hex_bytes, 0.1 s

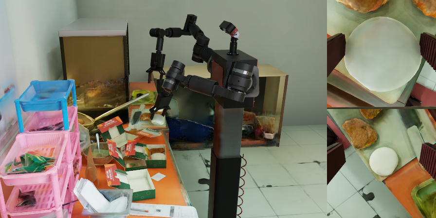R -64 630 2236, -14 97 -21, -85 -1 53, 83. L -44 806 2042, -27 87 41, 83 0 55, 82. Camera 859, 0 34 94, 100 0 0

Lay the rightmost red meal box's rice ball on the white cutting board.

8008008008008008000007FC80180F800800800166
